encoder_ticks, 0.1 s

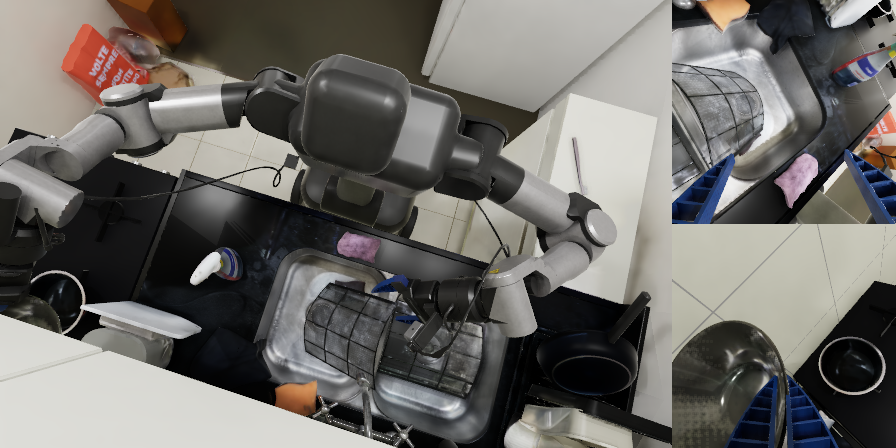R joints -56 -82 -1 -82 -52 83 -36, 540 -552 399, 77 -36 -53, -61 -68 -41, 7. L joints -16 78 12 -132 -74 -71 -116, 323 156 205, 28 -65 -71, -42 -75 51, 101. Camera 316 23 1099, -15 -5 -99, -30 95 0
1411,1116,2037,1117,1455,2996,1642,7,1866,2932,2187,548,1211,1236,725,101

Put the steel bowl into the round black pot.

1418,1162,2043,1201,1526,2955,1669,0,1866,2932,2187,548,1211,1236,725,102
